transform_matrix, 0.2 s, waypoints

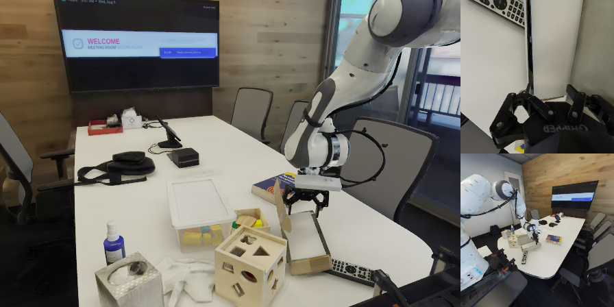R 601 -15 84, 2 4 -100, 46 88 5, 88. Camera -124 575 623, 86 -38 -33, -40 -92 1
matrix: -0.886 0.464 0.019 0.601 0.464 0.885 0.045 -0.015 0.004 0.048 -0.999 0.084; gripper: 0.088

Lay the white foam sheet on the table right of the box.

matrix: -0.884 0.466 0.022 0.603 0.467 0.883 0.043 -0.016 0.001 0.049 -0.999 0.083
